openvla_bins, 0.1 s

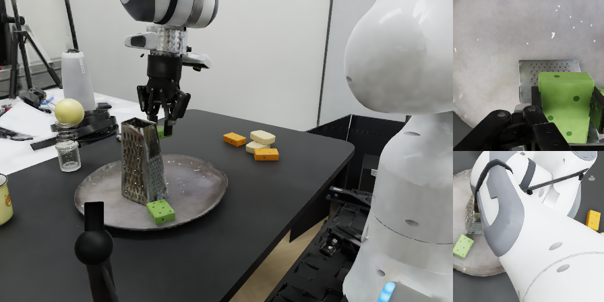R -151 -50 816, -11 96 26, 84 23 -50, 42. Camera 427, 1 -92 -40

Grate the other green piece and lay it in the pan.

128 132 130 128 128 128 7
